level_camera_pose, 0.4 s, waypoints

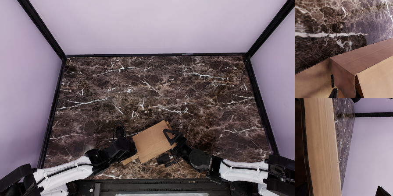R 79 784 174, -69 27 68, -14 -96 24, 86. L -61 858 144, 55 75 37, 71 -65 25, 15. Camera 908, -1 91 42, 100 1 0
R520696294431527568486404524086 L485714286555575537571435525015

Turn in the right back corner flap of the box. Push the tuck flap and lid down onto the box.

R518696294430528565484404524086 L486715288550580532576441527015
